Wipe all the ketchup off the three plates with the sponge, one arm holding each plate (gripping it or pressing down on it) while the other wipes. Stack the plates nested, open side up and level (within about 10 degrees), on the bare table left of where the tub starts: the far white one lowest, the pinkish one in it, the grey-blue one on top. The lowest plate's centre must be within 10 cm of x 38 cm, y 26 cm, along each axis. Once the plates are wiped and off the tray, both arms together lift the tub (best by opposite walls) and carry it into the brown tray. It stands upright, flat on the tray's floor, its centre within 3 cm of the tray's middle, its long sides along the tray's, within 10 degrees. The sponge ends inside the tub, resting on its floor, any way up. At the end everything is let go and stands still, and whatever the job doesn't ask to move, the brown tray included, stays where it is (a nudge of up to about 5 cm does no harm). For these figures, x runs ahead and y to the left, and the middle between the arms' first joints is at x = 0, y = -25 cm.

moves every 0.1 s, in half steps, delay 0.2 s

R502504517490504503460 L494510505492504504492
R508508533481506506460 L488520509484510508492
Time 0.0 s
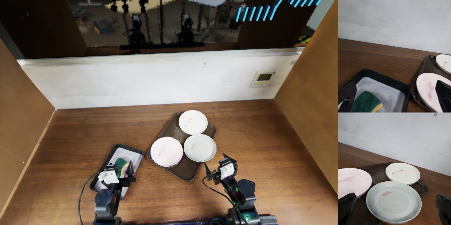C550 R548678330467508594593484534094 L445678324500510600598481502094

R513508552471512509460 L486528515475518514500
R516488562469514512475 L495516516474528515500
R517466570472518514487 L502502521477536518500
R521460576474520515500 L503496522478540519500
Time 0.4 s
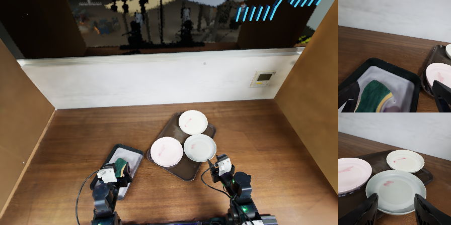C550 R549685335468524592593490535038 L440686325499525597598483505086

R522460578475520517500 L502498524479540522500
R522462581475522517500 L499498524480540523500
R520468580474520515500 L494500525480538523500
R520472580472520514500 L488502526479536524500
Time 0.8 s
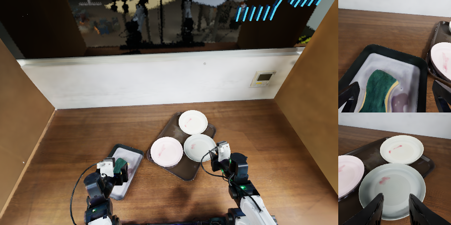C550 R551686344473541587596501529031 L437691328508542590599487497086

R521470583473522513500 L484504528479536524500
R520470584475522514500 L480508530481534526500
R521476586473522513500 L479508529486530522500
R523480587473522513500 L478506526489526522500
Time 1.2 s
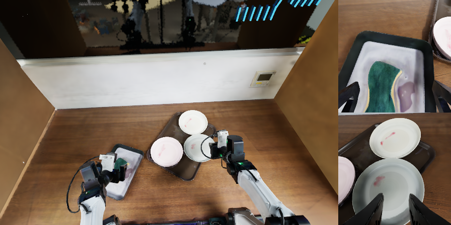C550 R553689356478562575598514517031 L435698330519563575598492482086

R522484588473520513500 L482494521498518516500
R522486588475520514500 L485486516503512512500
R520486587475520514500 L488482513506506509500
R517486588473520513500 L490482513505504506500
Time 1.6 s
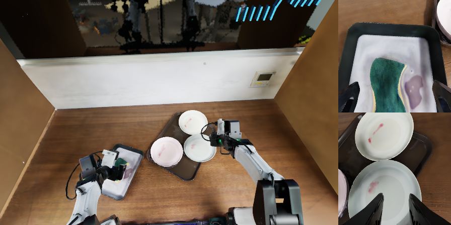C550 R555691365481576563598520506031 L434701332523571566596495471086

R516488589473520513500 L490484513505502504500
R516490592475520514500 L490484513505502504500
R515494591474520515500 L491486508
R513496590474518515500 L495492506
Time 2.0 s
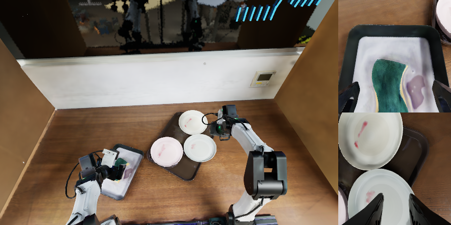C550 R559695377483589543596524489031 L433701333523571566595498469086

R507506588476516515500 L499496502
R505512581483516512500
R500516570486514512500
R499508552493510510500
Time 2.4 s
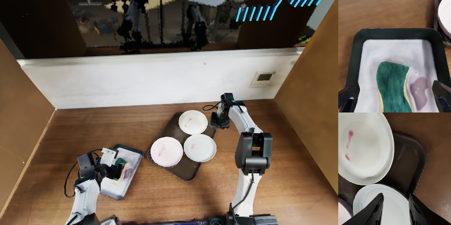C550 R561698388481595525594525476031 L432700333522571567595500469086

R499508542500508507500
R497508530504506505500
R498510526504504505500
R497510525504504505500
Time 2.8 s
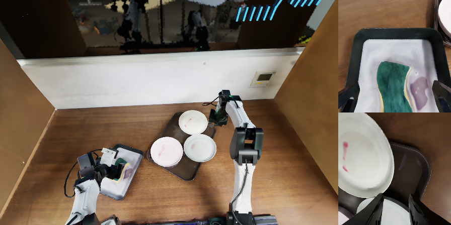C550 R561702394480596519592525470031 L432700333522571567595500469086

R495510526504504505500
R494506528506504505500
R493506530506502505500
R493506530506502505500
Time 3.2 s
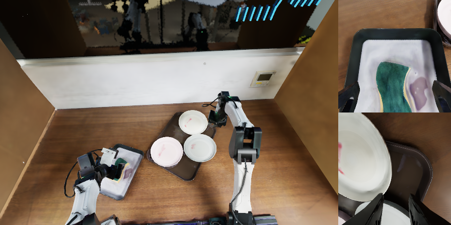C550 R561706394479596517591525468031 L432699333523571567595500468086

R493504527505502504500
R493498522508502503500
R495492524508502503500
R494490521508500503500
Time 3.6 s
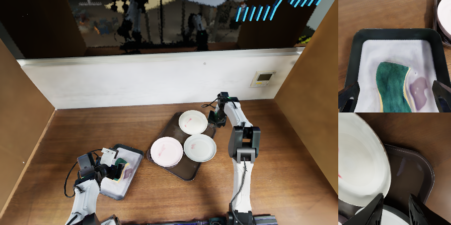C550 R560708395479596516591525468031 L432699333523571567595499468086

R494490518505500504500
R494490518505500504500
R495494514
R496500505
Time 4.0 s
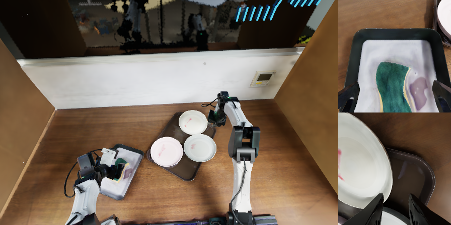C550 R560707397479596519591526468031 L432699333523571567595499468086

hold
hold
hold
hold
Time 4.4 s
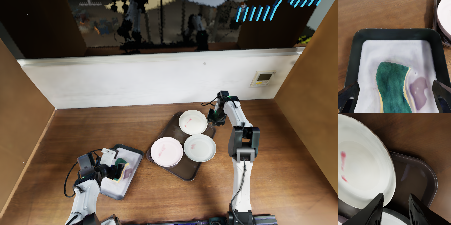C550 R560707398478596519591528468031 L432699333523571567595499468086

hold
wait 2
R496516499502500501500 L497528500
R493530500503500502500 L494552498500504500500
R494534495 L499560492
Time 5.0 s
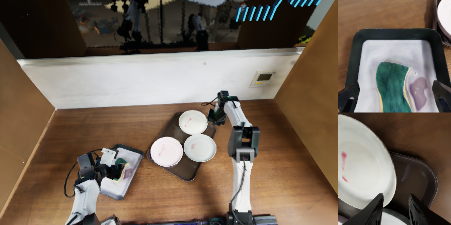C550 R560707398478595519591528468031 L432699333523571567595499468086

R492536487 L510576477491504496500
R492528497 L513566482494504498500
R491530498 L512566481492504497500
R491534496 L513558480491504496500
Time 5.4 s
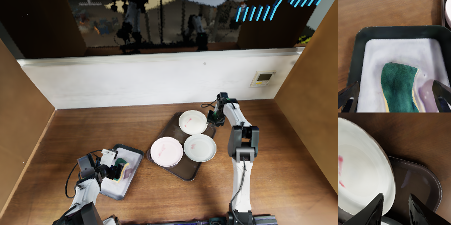C550 R560711400477595522590529468031 L430705336522569569595502468086

R489536494 L512550481492504497500
R489532494 L512546481495502496500
R488528493 L512544481495502496500
R488526493 L514546478492502497500
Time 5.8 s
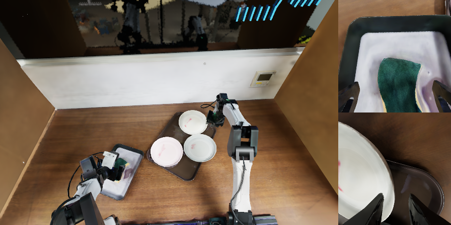C550 R560713401477595522590530468031 L430710336522569569594502467086

R488526493 L513544480492502497500
R488528493 L513542480492502497500
R488528493 L513538480492502497500
R490524493 L513532480492502497500
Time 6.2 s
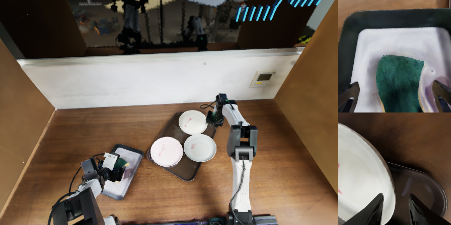C550 R559714402477595523590530468031 L430713336523569569594502467086

R490518493 L513526480494502498500
R490516493 L512524481495502496500
R490516493 L512524481495502496500
R492516494 L512524481494502498500
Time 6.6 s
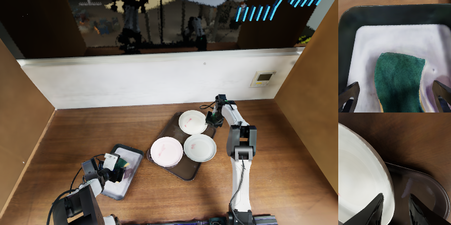C550 R559715402477595522590530467031 L430715335523569568594501467086

R493516490 L512518484
R496512492 L506510492
R499506494 L502506497
L503502500
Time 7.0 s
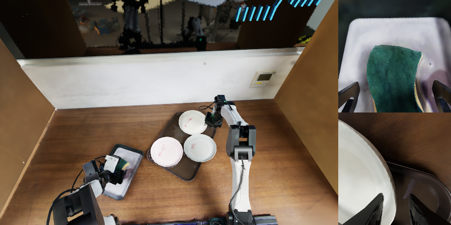C550 R558716401477595522590530468031 L431717333524570567594500467086

hold
hold
hold
R502498501502500501470 L498500499500498500460
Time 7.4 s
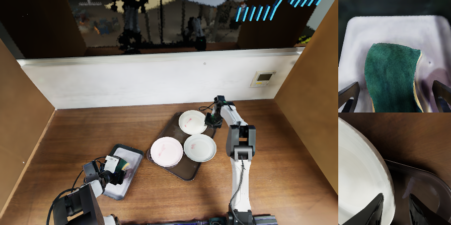C550 R558717400477595520590529468031 L431718333524571567594499466086

R502498501502500501470 L498500499500498500460
R500498500500500500492 L499500502500498500460
L499498502500498500460
L499498502500498500460
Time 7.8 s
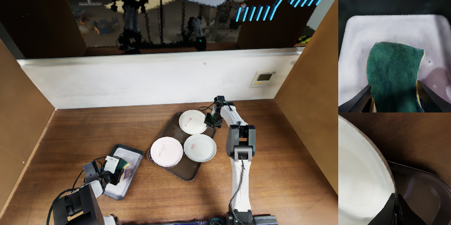C550 R557718401476595521590530468003 L431718333524571566594499466048

L499498502500500500460
L499498502500500500460
hold
hold
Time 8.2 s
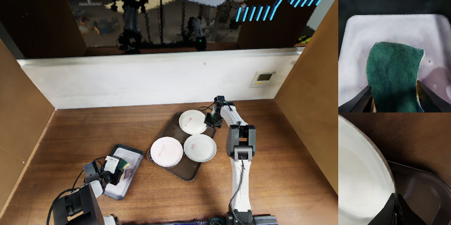C550 R557718401476595521590530468003 L431718333524571566594499467048

L499468502
L499438502
L494434511
L491416528512500507490
L499412524508500503490
L504404525508500503490
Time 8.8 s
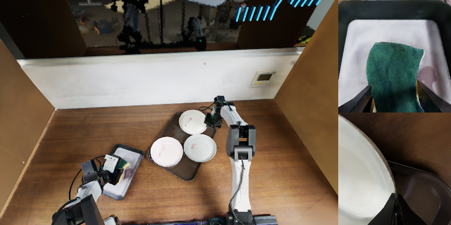C550 R557718401476595521590530468003 L432712331525572564594497467048

L521422546510502503490
L541450558510502503490
L557472560
R502496501 L556482562501498498490
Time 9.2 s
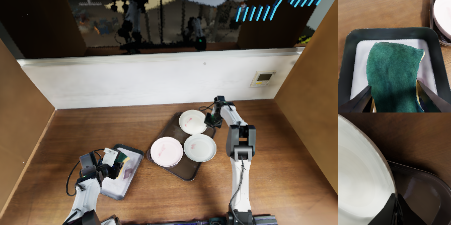C550 R557718401476595521590530468003 L436700335526571566593500464048

L553486567501494498490
R502496501 L551488568503494500490
R502496501 L531490548503492500490
L531490548503494500490
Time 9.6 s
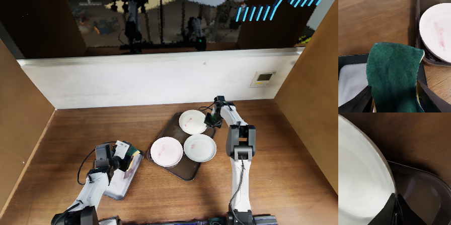C550 R557718401476595521590530468003 L447699344529569566592500460048

L540488557
L556486569506498499490
L535486553
L536488552
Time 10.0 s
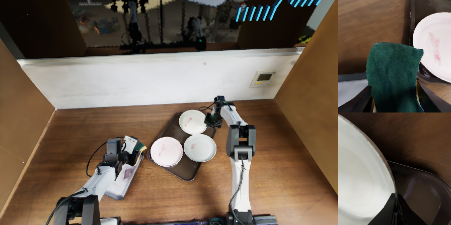C550 R557718401476595521590530468003 L456699351530569566591500459048

L544486558504496501490
L557484570506500499490
L538486553
L538488553504498501490
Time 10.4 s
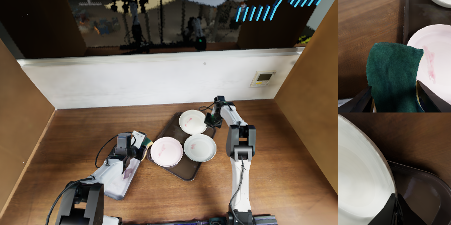C550 R557718401476595521590530468003 L463700356530569566591500458048

L549488559506498502490
L562488571507500500490
L541490553507498500490
L539490551506498499490
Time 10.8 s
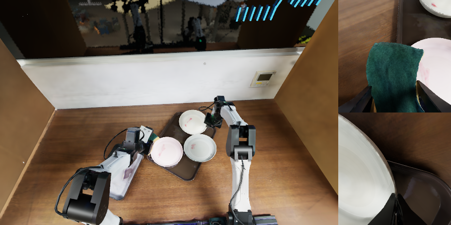C550 R557718401476595521590530468003 L473699365532568566590500456048

L547490557
L565490571507500500490
L545492551
L543496549
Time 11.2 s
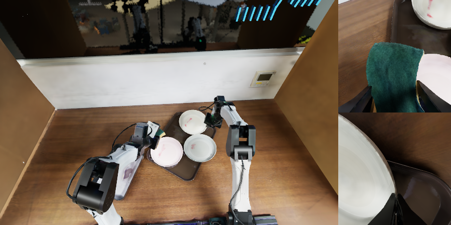C550 R557718401476595521590530468003 L479699371533567567589500455048

L549494559506498499490
L563494569506500499490
L544496548
L545498546
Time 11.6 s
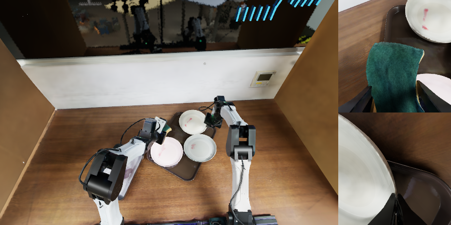C550 R557718401476595521590530468003 L490699380535565567589501454048

L551500553503500502490
L564502565
L547504545
L545504546503498500490
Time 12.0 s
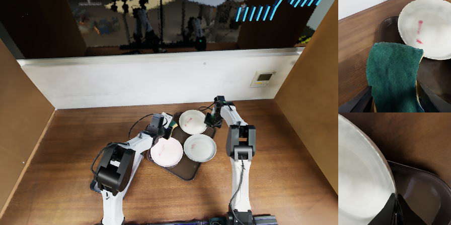C550 R557718401476595521590530468003 L498699388536564567588501452047

L551502553503498500490
L562502564504500501490
L546506542
L547506545
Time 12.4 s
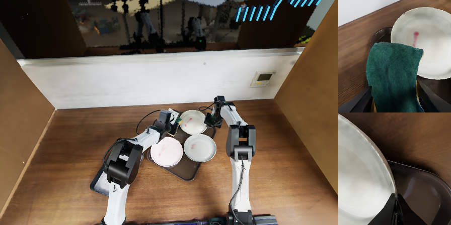C550 R557718400476595521590530468003 L507700395537564567587501451047

L549504549503500500490
L552502554
L548506543
L530506527
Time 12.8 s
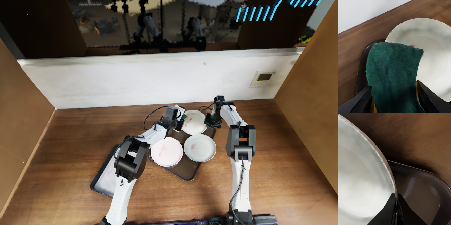C550 R557718400476595521590530468003 L514701401538563568586502450047

L524504525503498502490
L521504526
L524504528
L523508522502500501490
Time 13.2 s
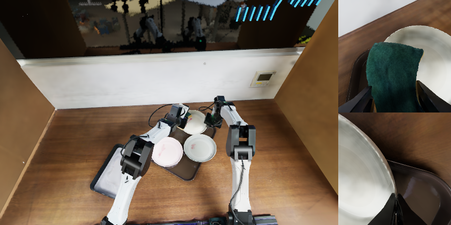C550 R557718400476595520590530468003 L520701406539563567586501449047

L520508520
L517508518
L518508516
L521508516
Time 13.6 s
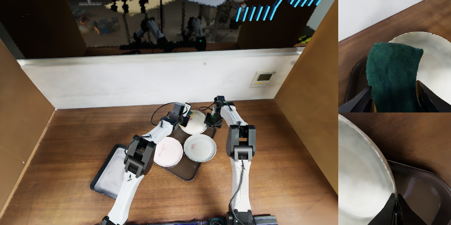C550 R557718400476595520590530468003 L523701409539562568586502449047

L518508513
L513508510
L507506508
L504506508
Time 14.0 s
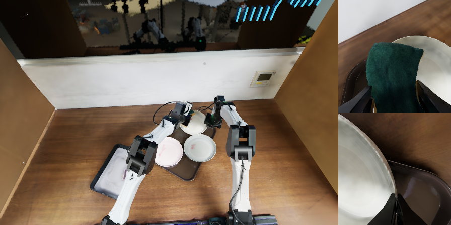C550 R557718400476595520590530468003 L526701411540562567585502448047

L502506507
L502508507
L502510504
L503506502
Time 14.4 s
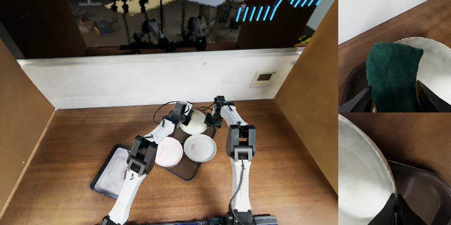C550 R557718400476595520590530468003 L526701411540562568586502448047

hold
hold
L499496502
hold
